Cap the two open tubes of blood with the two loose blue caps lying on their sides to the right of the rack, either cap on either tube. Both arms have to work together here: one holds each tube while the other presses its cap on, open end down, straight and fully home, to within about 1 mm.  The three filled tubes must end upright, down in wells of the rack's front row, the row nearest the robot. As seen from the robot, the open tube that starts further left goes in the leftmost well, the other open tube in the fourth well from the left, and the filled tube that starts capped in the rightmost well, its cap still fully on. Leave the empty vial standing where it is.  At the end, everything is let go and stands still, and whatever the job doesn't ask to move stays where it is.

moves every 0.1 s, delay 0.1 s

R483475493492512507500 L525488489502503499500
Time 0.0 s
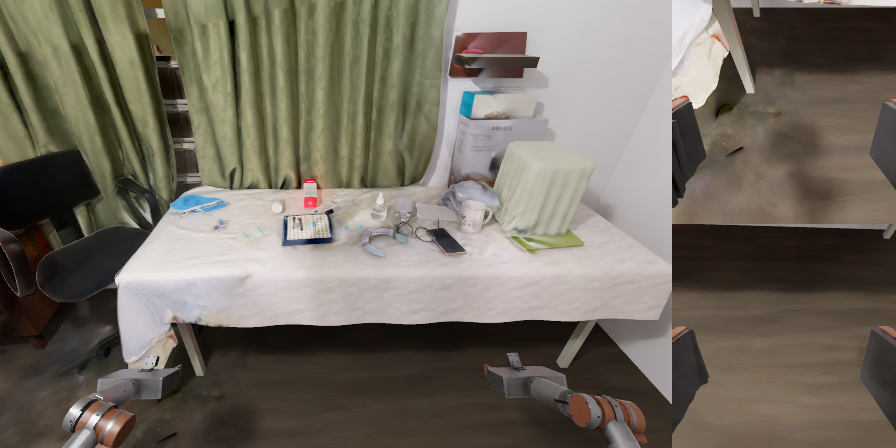C532 R613700383498568574600498504072e617655253 L386700380499568574600499502072e382655248 E500532

R466450486484524514500 L554477479505506498500
R457438489486528515500 L562475476506507498500
R458439489487529514500 L560475476505507498500
R457438488487529512500 L561473477505506497500
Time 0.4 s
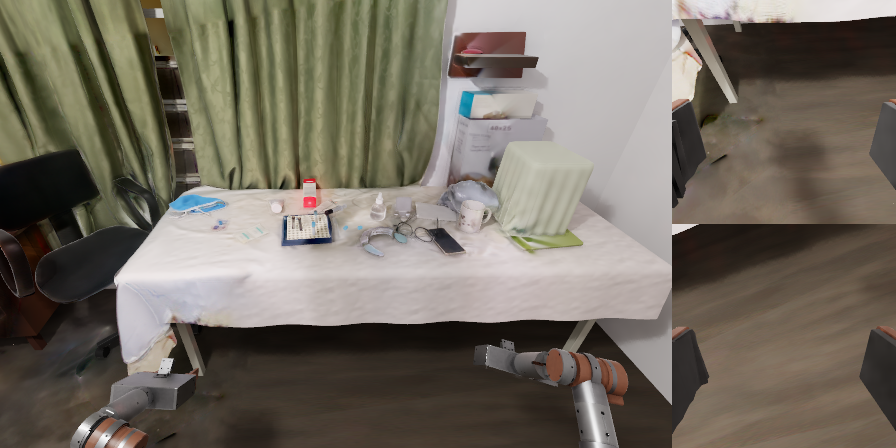C532 R600682375508583554594512467072e590652265 L405691373505562578600499494072e391655239 E500532

R455438489487530510500e449465554 L561473477506506497500e515498479
R454440489488531508500e462461552 L561473477506507498500e507498481
R459440489489531504500 L560474476505507499500
R458440487489531503500 L560473476505506497500
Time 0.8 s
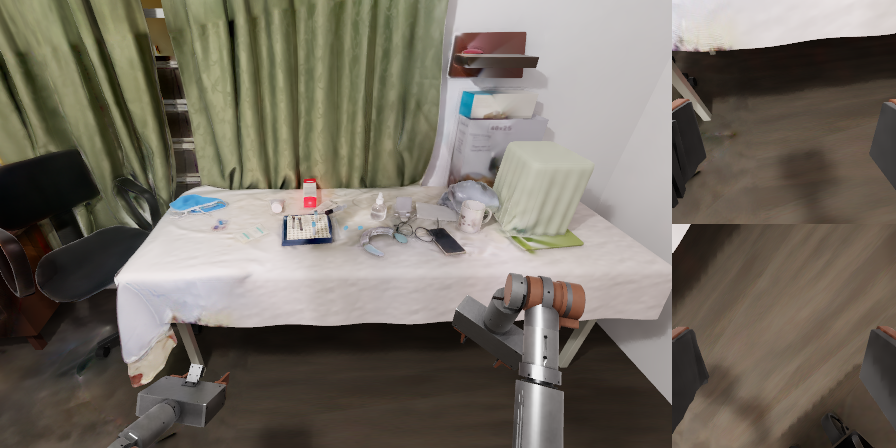C532 R583658367518594528565510425072e567637286 L430680363514555582599499484072e398655230 E500532

R459439487490532501500e472448542 L560473476506506497500e513496485
R473460493494519501500e495471530 L559473476506506498500e507497489
R491481501499506500500 L560472476506507499500
R498494500500503500500 L560473476506507498500
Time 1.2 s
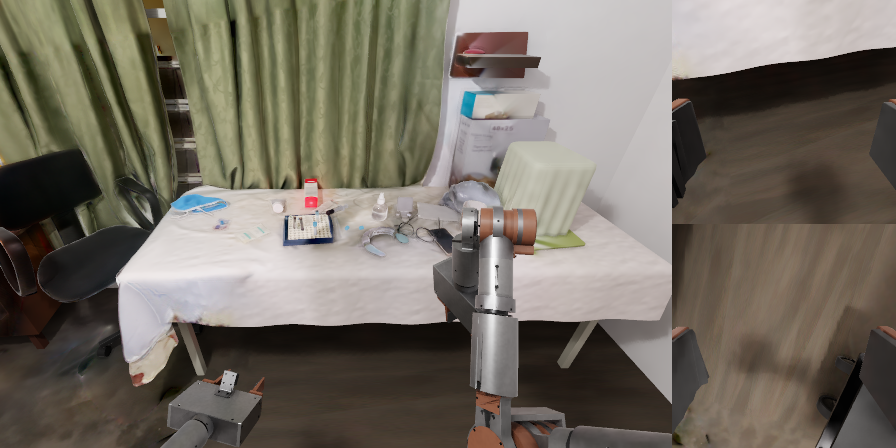C532 R568639362523597508533500406072e556620299 L457666352523546586597499474072e407652222 E500532

R500497501 L560474475505506498500e513497494
Re513504508 L559473475505505498500e509499501
Re515505508 L560470476507507498500
R503499501 L559470477507506497500
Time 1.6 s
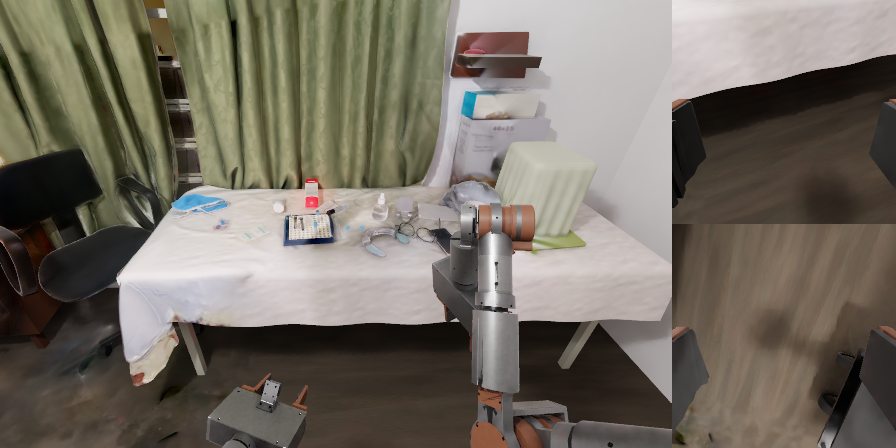C532 R568638362522597508533501406072e557620301 L480656343531539587594500467072e414651220 E500532

L557471477506505498500
L537482485503504499500e501506518
L517489493502502499500e492508521
Re508502505 L507493497
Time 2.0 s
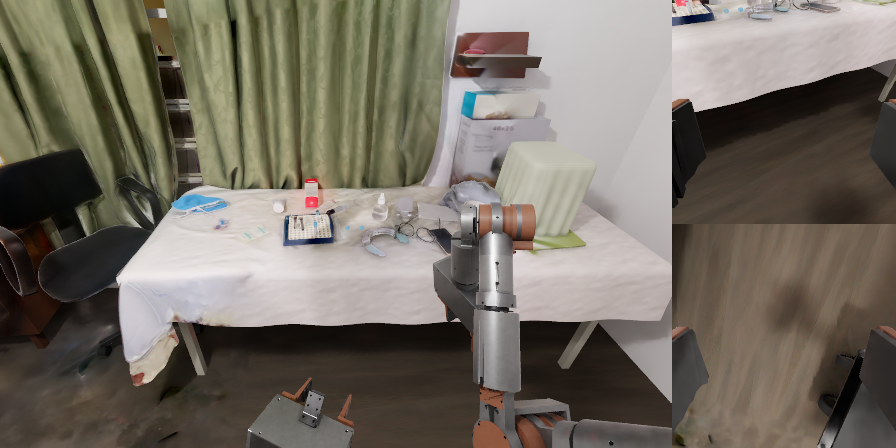C532 R568638362522597508533500405072e558621301 L498648336536532587592501461072e419650221 E500532

Re507502504 L504496499
L502498500
L502497500
L502497499
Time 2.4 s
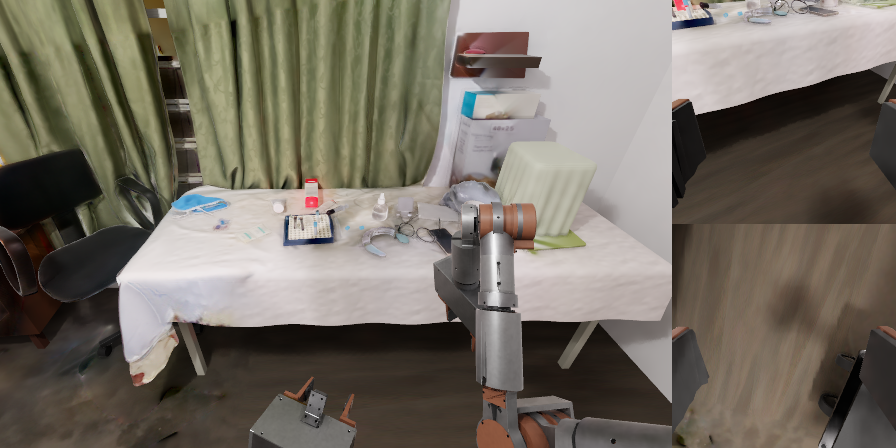C532 R569638362522597508533501405072e560621302 L499647335537532587592501461072e417651224 E500532

L502497499
L502499500
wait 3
B505501500
B510501500
B515502501
B518503501
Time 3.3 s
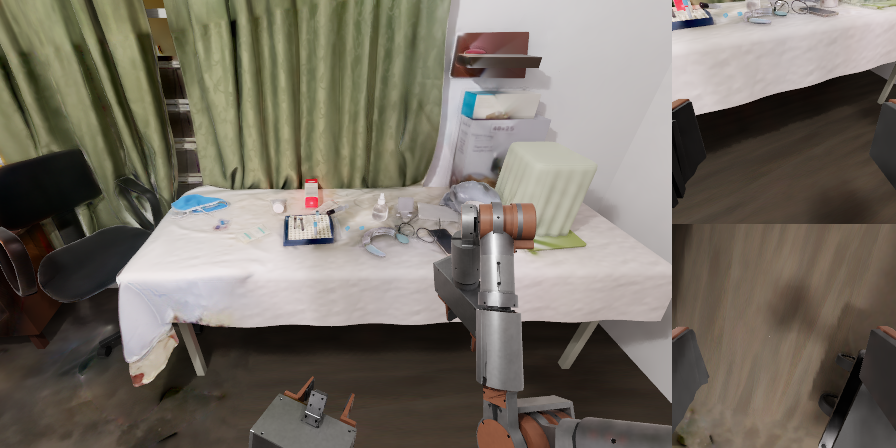C532 R568638362522597508533501405072e560621303 L499647336537532587592501461072e417651224 E500532

B519503501
B519504501
B519504501
B519504501
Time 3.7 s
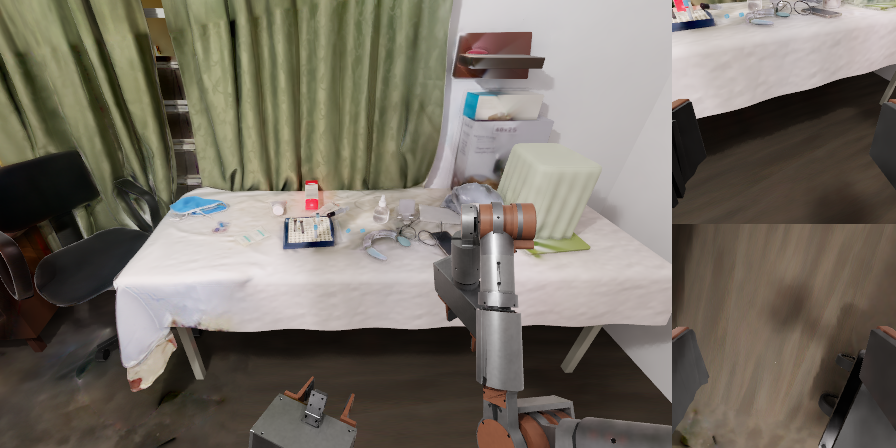C532 R566636362522597508532501405072e557620302 L497646336537532587592501460072e414649225 E500532

B519504501
B519504501
B518504501
B518503501
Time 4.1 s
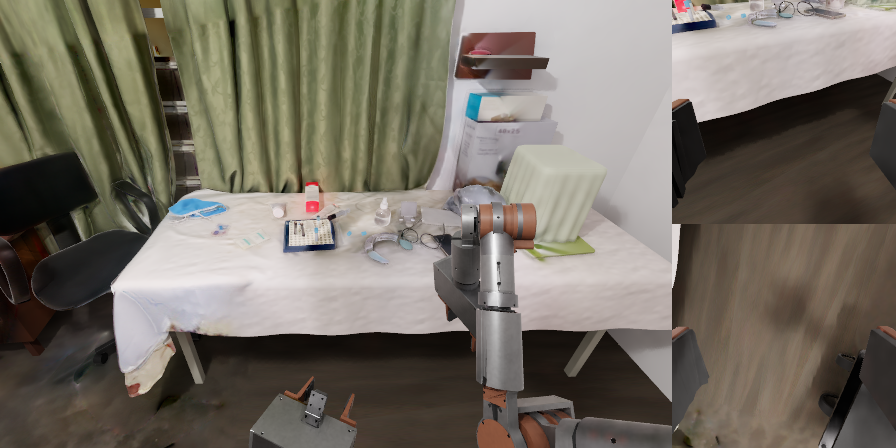C531 R568637367522597508532501405072e559620307 L499646341537532587592501460072e417650229 E500532

B518503501
B519503502
B519504502
B519504502
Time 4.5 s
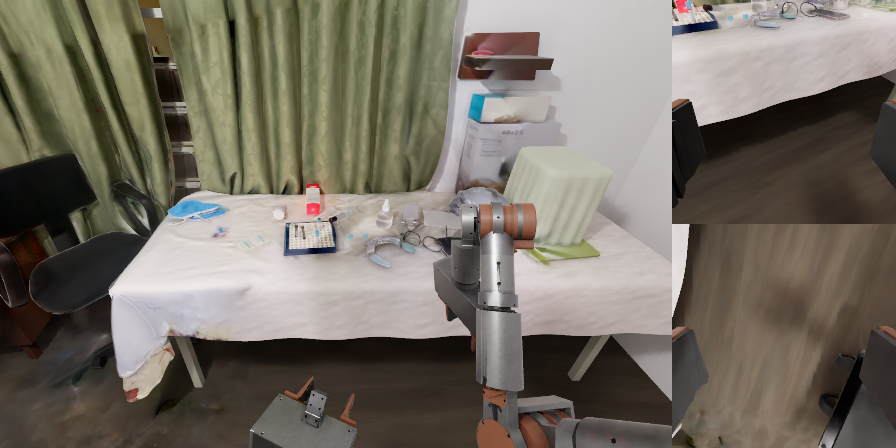C532 R569635364522597508532501405072e560619305 L499645338537532587592501460072e417648227 E500532

B519504501
B519504501
B519504501
B519504502
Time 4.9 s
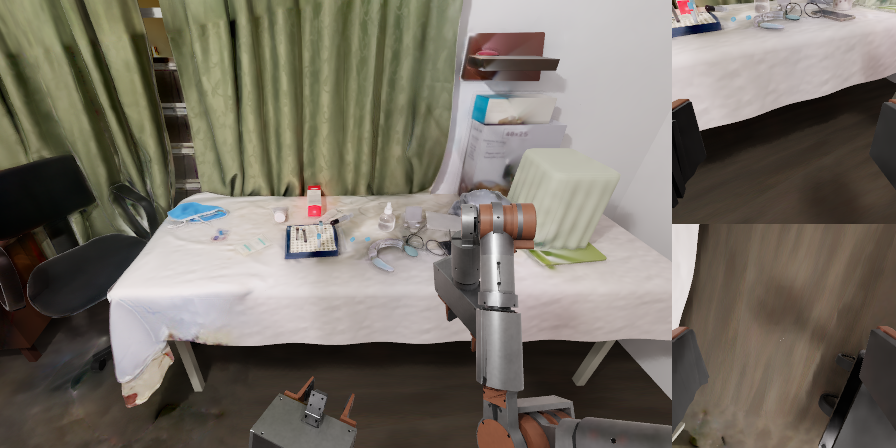C532 R568636363522597508532501405072e559620303 L498646337538532587592501460072e416649226 E500532

B519504502
B519503502
B519503501
B519503501
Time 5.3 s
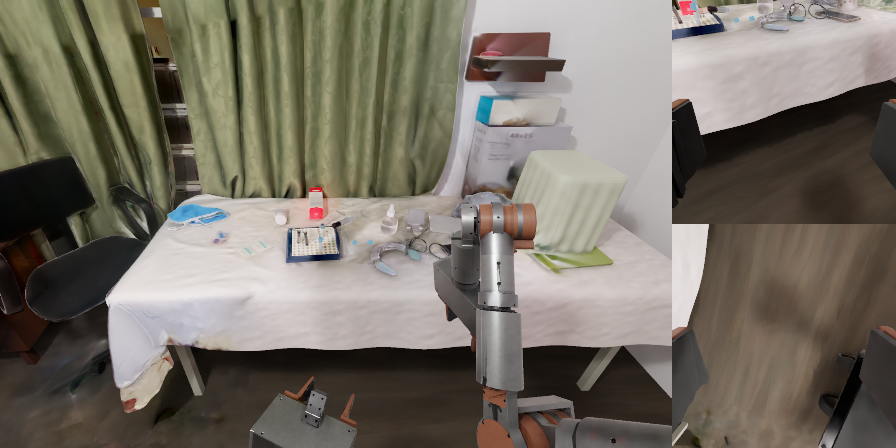C532 R571637362522597509534501406072e563620302 L502646335536532588592501462072e422650222 E500532

B518504501
B518504502
B518504502
B519504502
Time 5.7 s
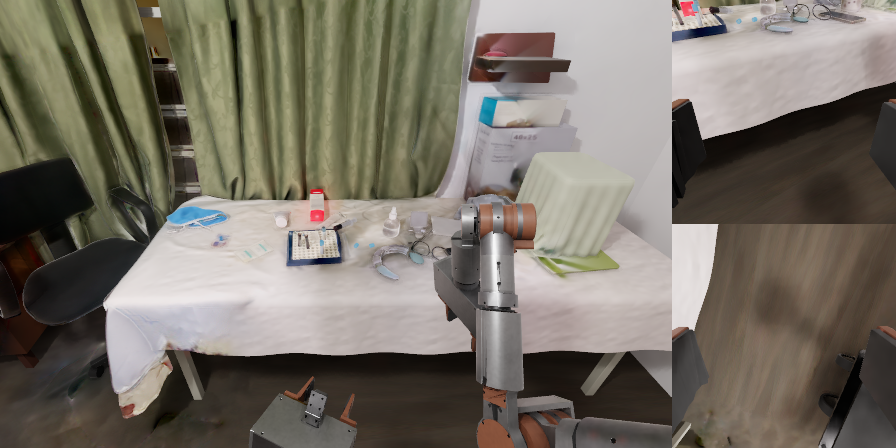C532 R569639367523597508531501405072e560622307 L500648341538532587592501460072e417652230 E500532

B519504501
B519504501
B519504501
B519503502
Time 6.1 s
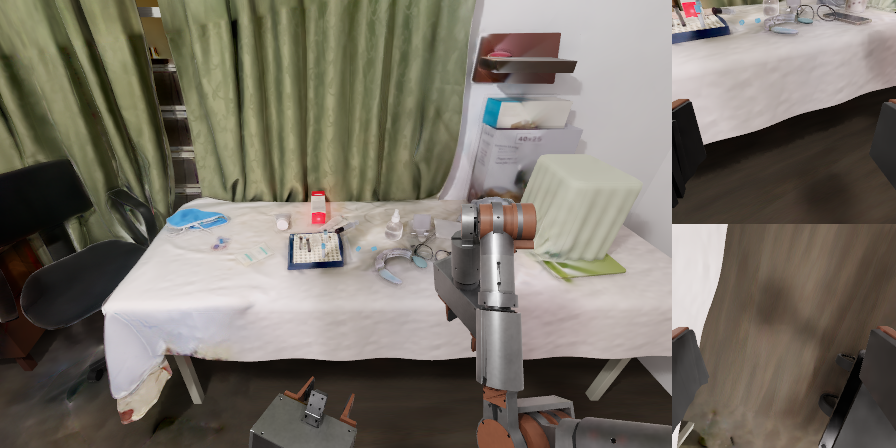C532 R566639361522597508532501405072e557623301 L497649335538532587592501460072e414653224 E500532

B519503502
B519503502
B519504501
B519504501
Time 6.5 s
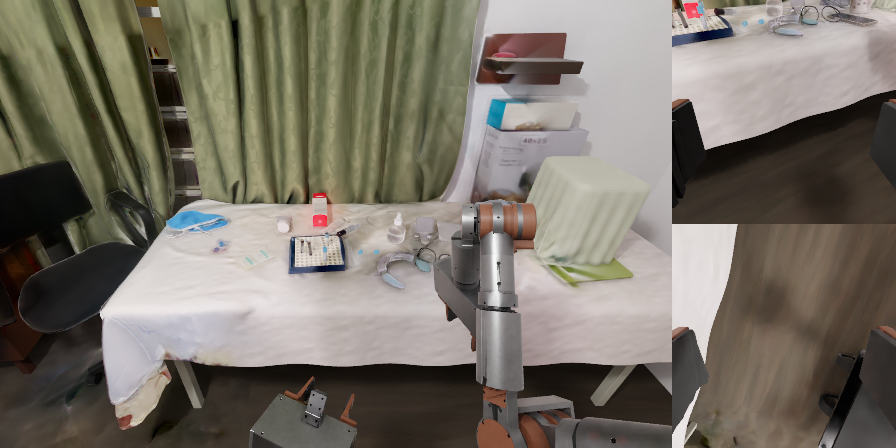C532 R566638363522597508532501405072e557621304 L497647337537532587592501461072e415651225 E500532

B519504501
B519504502
B518504502
B518504502
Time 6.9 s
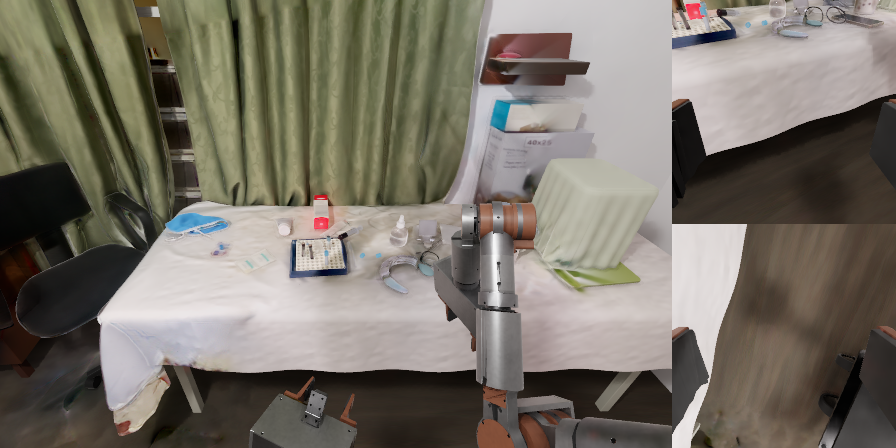C532 R570636364522597509533501406072e562620305 L501646337536532588592501461072e420650225 E500532

B518504502
B519503501
B519503501
B519503501
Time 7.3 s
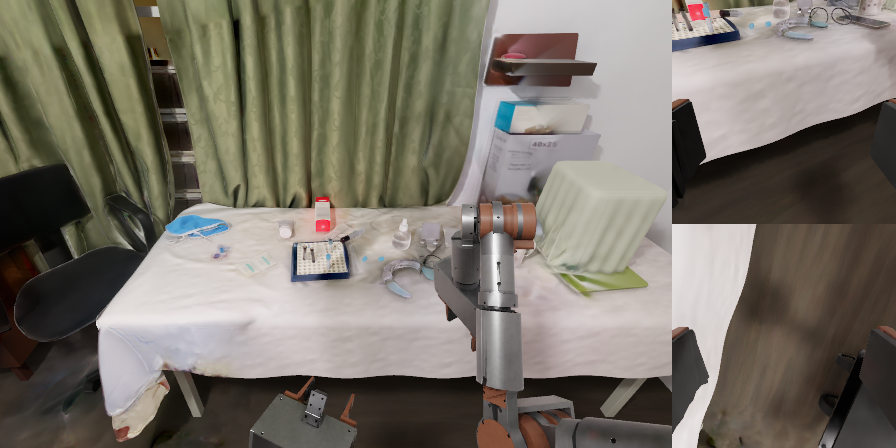C532 R565640365522597508532501405072e556624305 L496650338537532587592501460072e414654227 E500532

B519504501
B519504502
B519504502
B519504502
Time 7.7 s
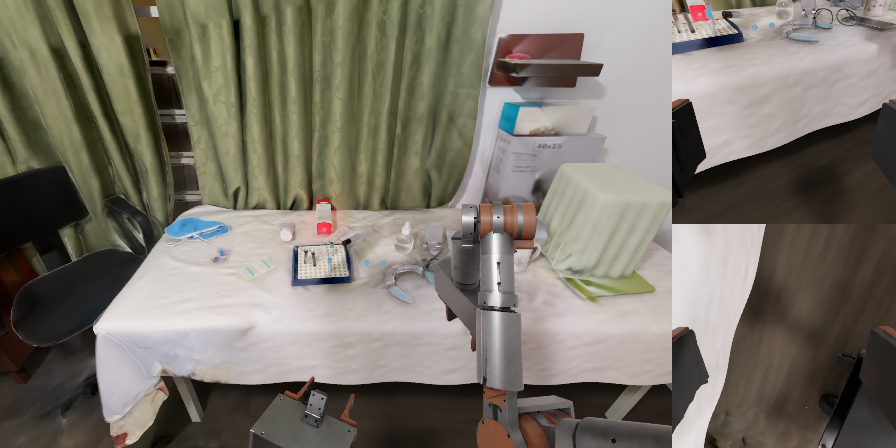C532 R565634365522597509533501406072e557617305 L496643338536532588592501461072e415647226 E500532

B519504502
B519504501
B519503501
B518503501
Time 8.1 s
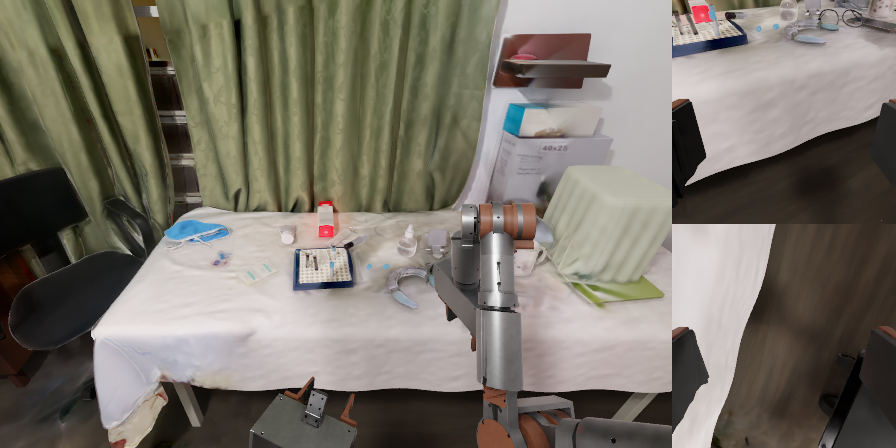C532 R566640365522597508532501405072e558623305 L497649339537532587592501461072e415653227 E500532

B518503501
B518504502
B519504502
B519504502
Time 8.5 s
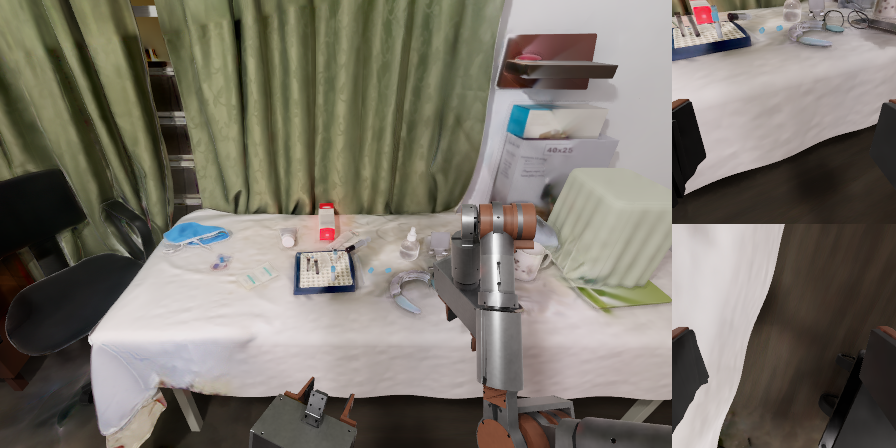C532 R568636363522597508532501405072e559619304 L499645337537532587592501460072e416649226 E500532

B519504502
B519504501
B519504501
B519504501
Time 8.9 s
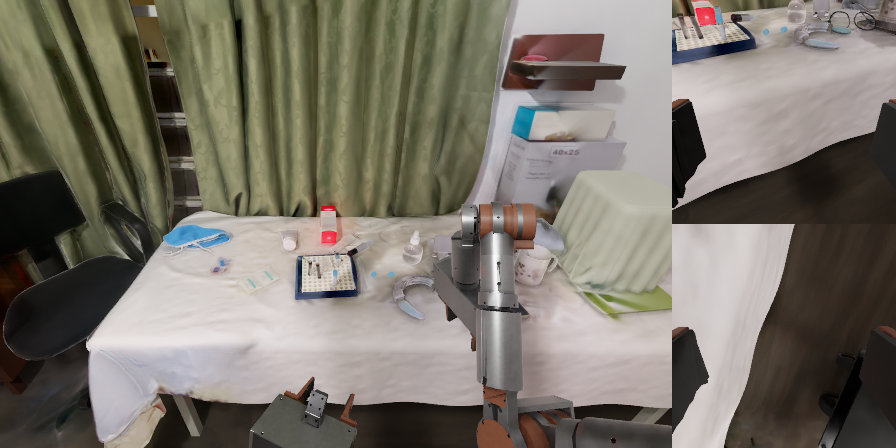C532 R564634360522597508532501405072e555618301 L495644334537532587592501460072e413648223 E500532

B519503502
B519503502
B519503502
B519504502
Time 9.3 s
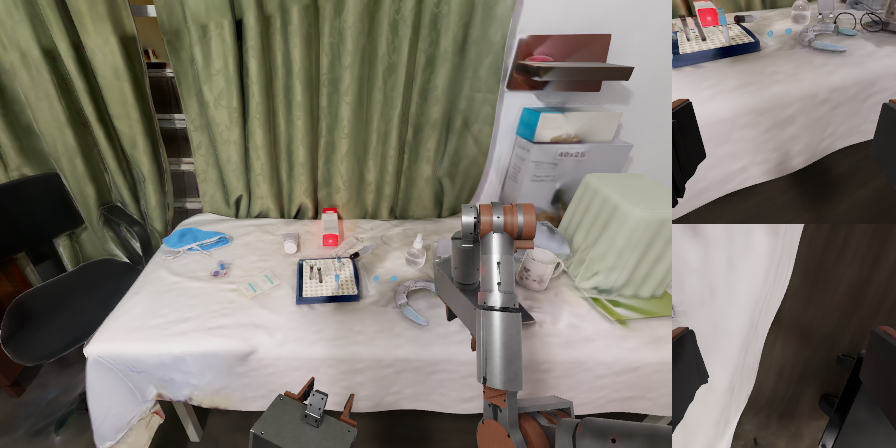C532 R568637364522597508532501405072e560621304 L499647338537532587592501461072e417651226 E500532

B519504501
B519504501
B518504501
B518504502
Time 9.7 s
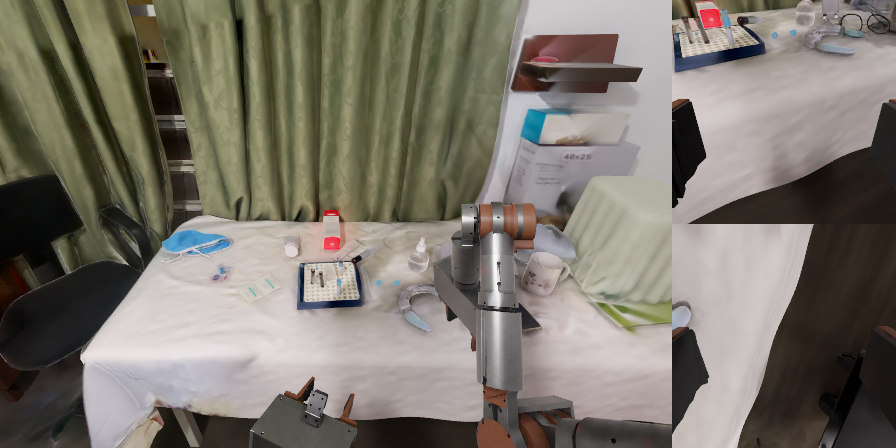C532 R567635365522597509533501406072e559619305 L498645338536532588592501461072e417649225 E500532

B518504502
B519503501
B519503501
B519503502
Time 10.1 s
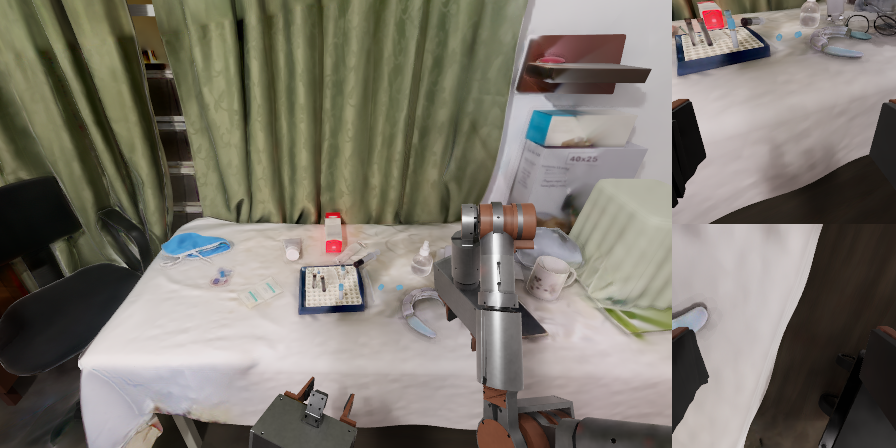C532 R568640362522597508532501405072e559624302 L498650336538532587592501460072e416654225 E500532

B519504502
B519504502
B519504501
B519504501
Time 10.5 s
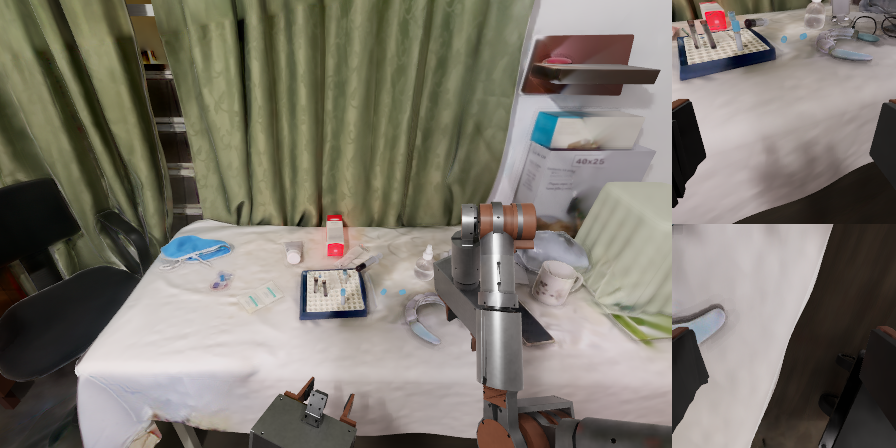C532 R566637363522597508533501405072e558621303 L497647337537532587592501461072e416651225 E500532

B519504501
B519504501
B519504502
B519503502
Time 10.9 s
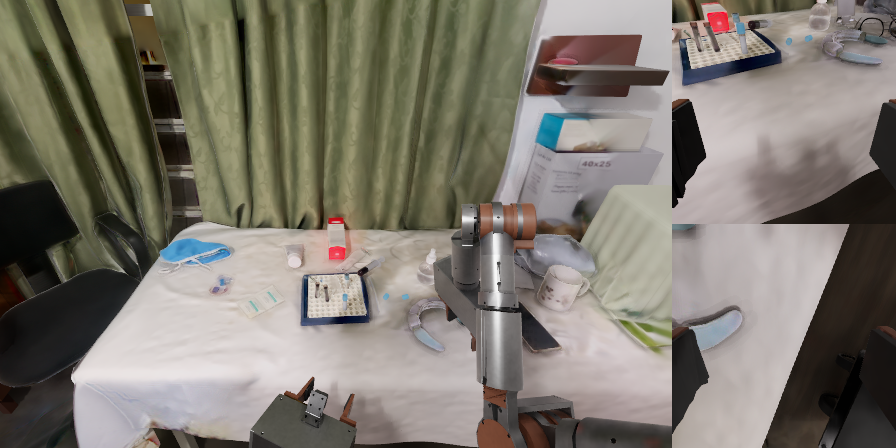C532 R567637363522597508533501406072e558620303 L498646336537532587592501461072e416650224 E500532

B519503502
B519503501
B519504501
B519504501
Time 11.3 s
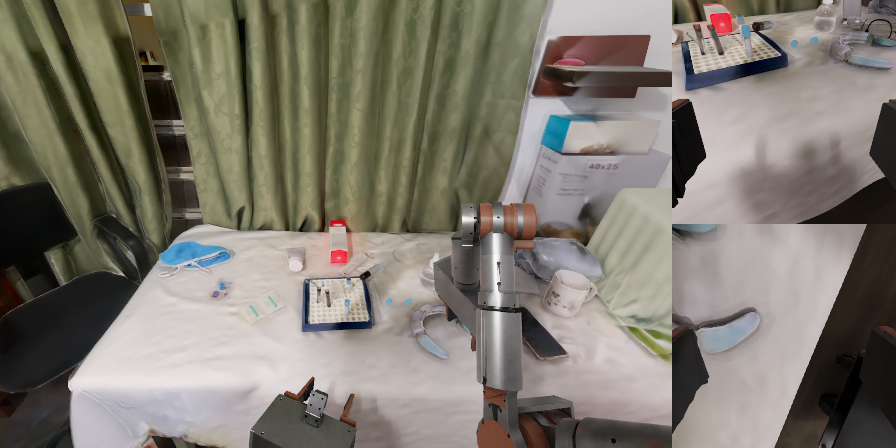C533 R568634362522597508532501405072e559618303 L499644336537532587592501460072e416648225 E500532

B518504502
B518504502
B518504502
B519504501
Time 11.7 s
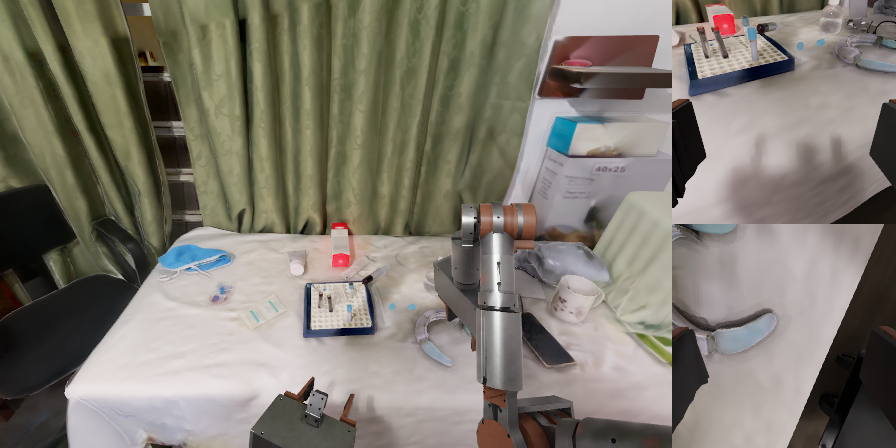C531 R568634364522597508532501405072e560617305 L499643338537532587592501460072e417647227 E500532

B519503501
B519503501
B519503502
B519504502
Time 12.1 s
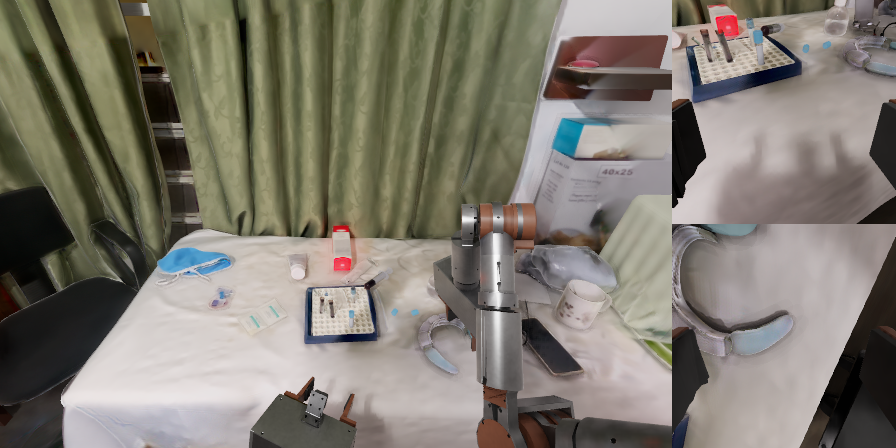C532 R567640365522597508532501405072e558623305 L498649339538532587592501460072e415653228 E500532

B519504502
B519504502
B519504501
B519504501
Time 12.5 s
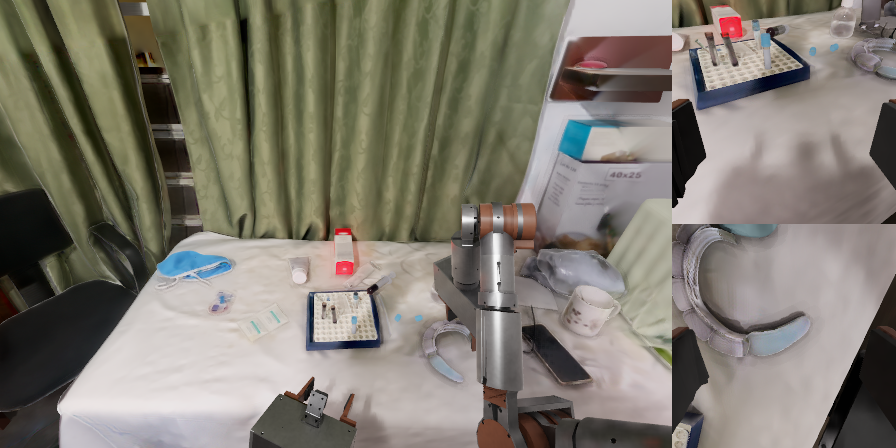C532 R568636363522597509533501406072e560620303 L499646336536532588592501462072e418650223 E500532

B519504501
B519503502
B519503502
B518503502
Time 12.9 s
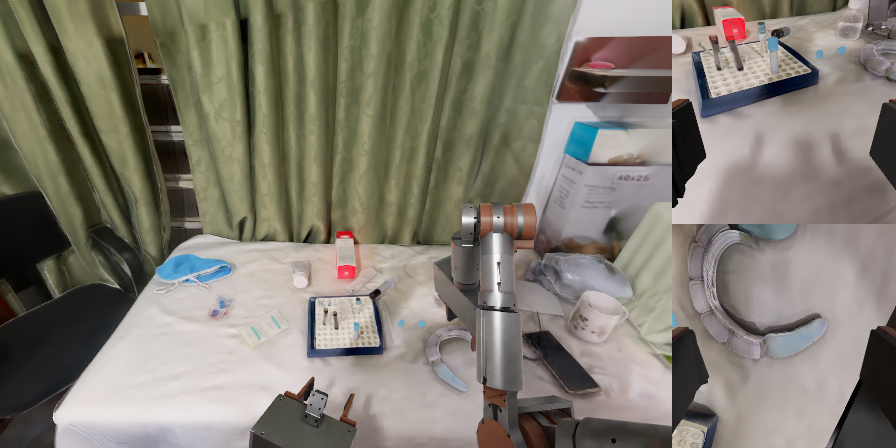C531 R572635360522597509534501406072e564619300 L503645333536532588593501462072e423649220 E500532

B518504501
B518504501
B519504502
B519504502
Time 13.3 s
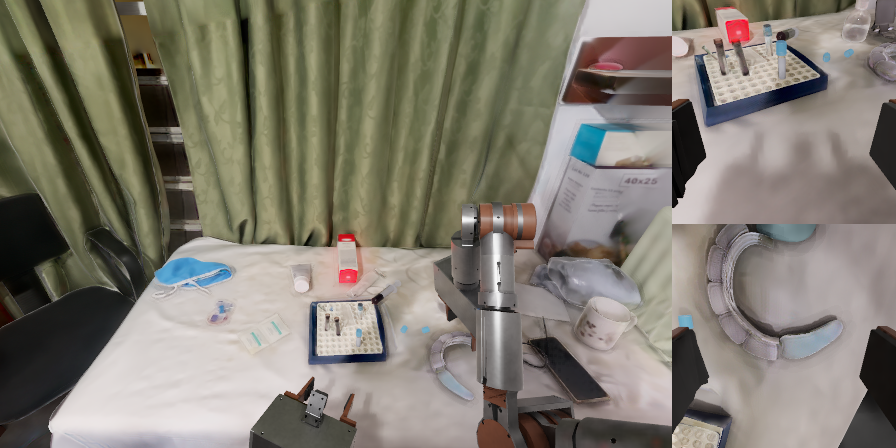C532 R569635360522597508533501405072e560619300 L499645334537532587592501461072e418649222 E500532

B519504502
B519504501
B519504501
B519503501
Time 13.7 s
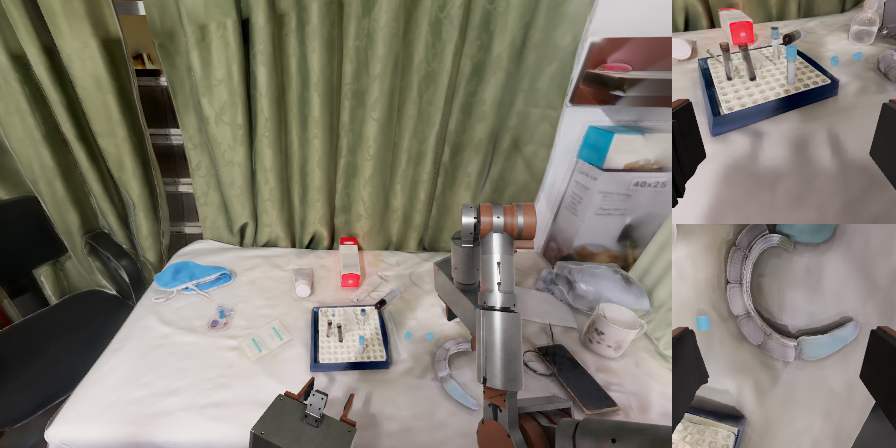C532 R560636365522597508532501405072e552620305 L491646339538532587592501460072e409650228 E500532

B519503502
B519503502
B519504502
B519504502
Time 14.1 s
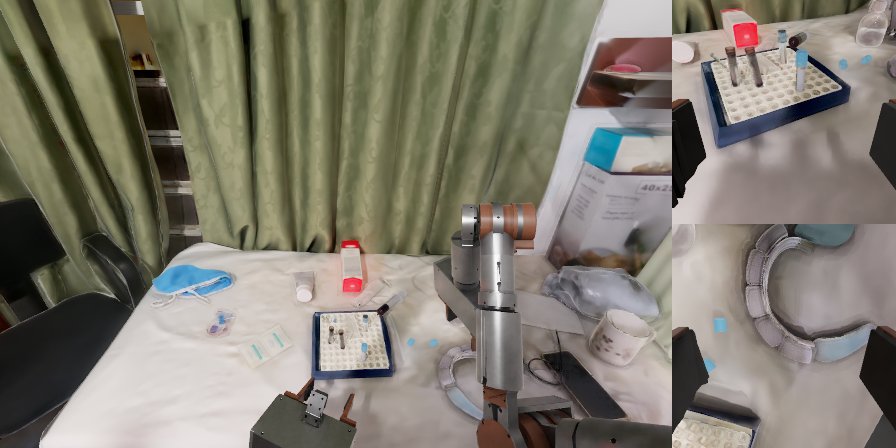C532 R566638362522597508532501405072e557622302 L497648335537532587592501461072e415652224 E500532

B519504501
B519504501
B519504501
B519504502
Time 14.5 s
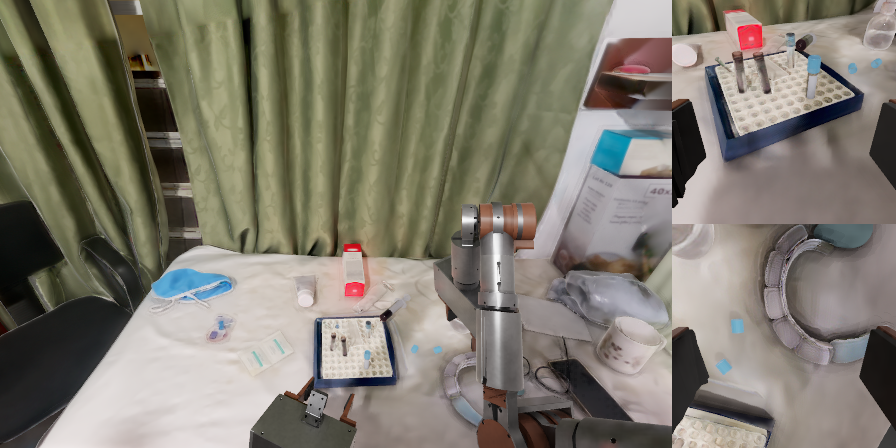C533 R570636364522597509535501406072e564619304 L502645335534532588593501464072e424649221 E500532

B519503502
B518503502
B518503501
B518504501
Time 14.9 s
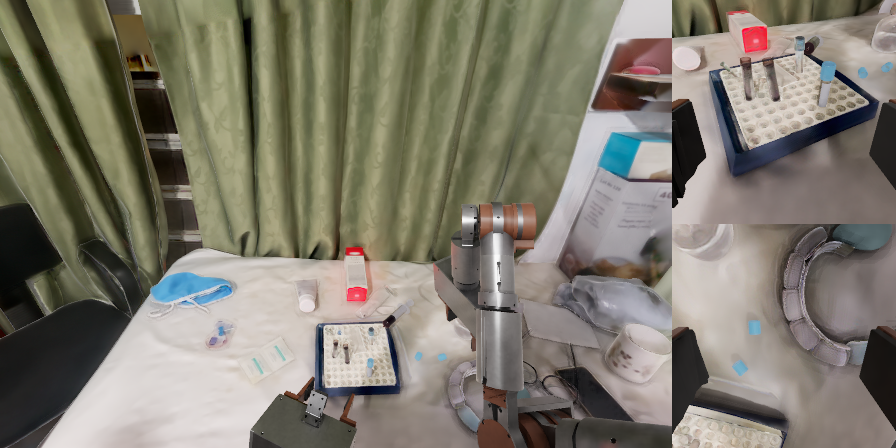C532 R566637366522597509533501406072e558621306 L497647339537532588592501461072e416650227 E500532

B519504502
B519504502
B519504502
B514503501
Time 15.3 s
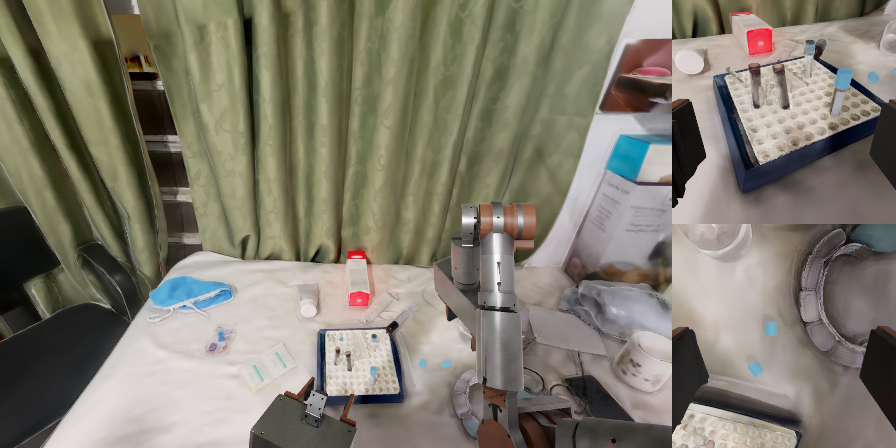C532 R567638359522597508533501405072e559622299 L498648333537532587592501461072e417652221 E500532

B509502501
hold
hold
hold
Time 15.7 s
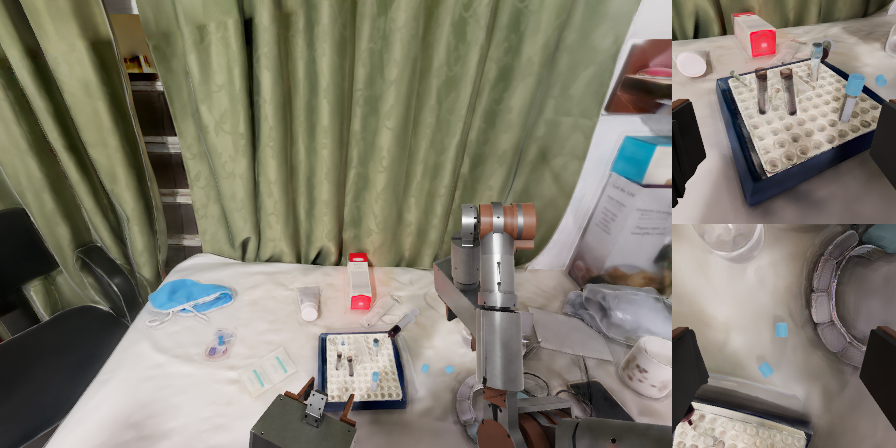C532 R569636366522597509533501406072e561620307 L500646339536532588592501461072e419649227 E500533

hold
E500631
E500631
E500585
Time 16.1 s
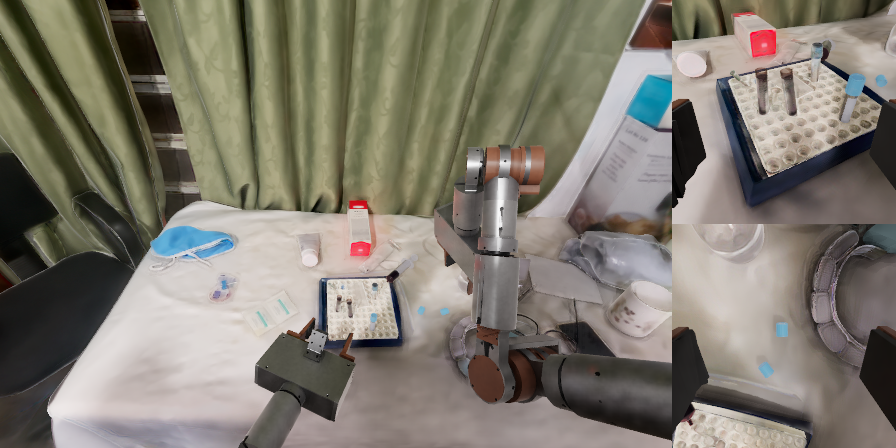C541 R569638362522597508532501405072e560622303 L499648336537532587592501461072e417652224 E500543

E500523
hold
hold
R501517501499500500460 L508513516502499499460
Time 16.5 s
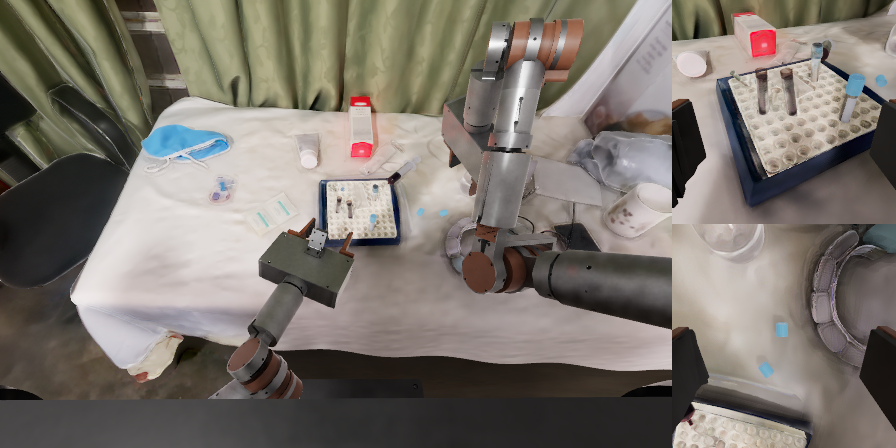C558 R571624357523597508531501405072e561608296 L501633331538532587591501459072e418637222 E500558

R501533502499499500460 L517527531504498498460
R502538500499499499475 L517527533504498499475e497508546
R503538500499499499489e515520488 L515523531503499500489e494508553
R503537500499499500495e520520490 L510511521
